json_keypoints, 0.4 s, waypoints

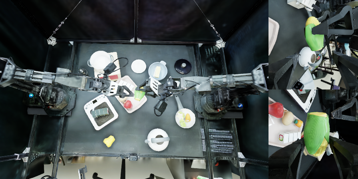R 11 -27 226, 0 81 -58, 14 57 81, 39. L -20 29 259, -1 -82 -58, -26 -55 79, 61. Camera -212 -2 972, 29 1 -96, 2 -100 0
{"right": {"points": [11.4, -125.2, 296.1, 6.8, -44.4, 202.9, 15.1, -10.6, 250.1]}, "left": {"points": [-18.9, 127.5, 328.2, -30.3, 6.9, 291.2, -9.3, 51.9, 227.0]}}

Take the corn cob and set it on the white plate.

{"right": {"points": [13.9, -123.7, 297.6, 11.2, -36.0, 213.6, 16.9, -14.8, 244.0]}, "left": {"points": [-17.6, 128.2, 331.0, -28.6, 7.2, 295.2, -7.7, 51.7, 230.6]}}
